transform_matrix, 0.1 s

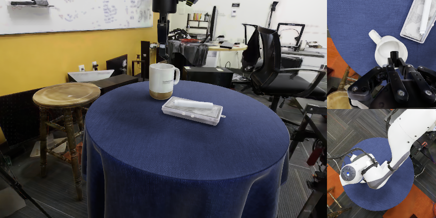R 676 -90 163, -1 0 -100, -26 97 0, 19. Camera 467 502 263, 28 -85 -45, -94 -33 4
matrix: -0.966 -0.259 -0.007 0.676 -0.259 0.966 0.002 -0.090 0.006 0.003 -1.000 0.163; gripper: 0.019

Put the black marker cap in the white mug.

matrix: -0.966 -0.259 -0.006 0.676 -0.259 0.966 0.001 -0.090 0.005 0.002 -1.000 0.161; gripper: 0.000
